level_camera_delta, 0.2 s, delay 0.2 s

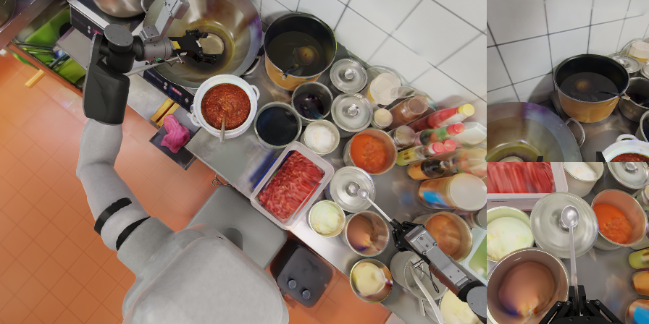R 425 766 -49, -24 78 58, 74 -24 63, 3. L -97 704 459, 72 57 40, 48 1 -88, 70. Camera 1187, 0 99 16, 100 0 0

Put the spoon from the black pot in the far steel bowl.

R584495398496509478497
